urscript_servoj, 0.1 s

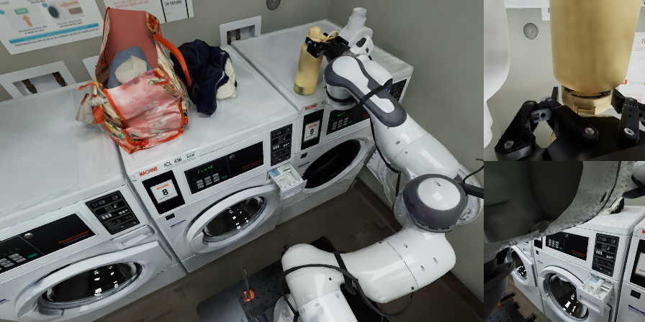R joints -99 67 96 -96 -2 180 -66, 686 -461 232, 100 -2 4, 2 100 0, 75. Camera -5 204 642, 56 -29 -78, -46 -89 0
servoj([-1.7217, 1.1663, 1.6672, -1.6803, -0.0286, 3.1493, -1.1455])
rq_move(36)

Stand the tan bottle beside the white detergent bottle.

servoj([-1.7226, 1.1767, 1.6715, -1.6796, -0.0321, 3.1392, -1.1511])
rq_move(0)
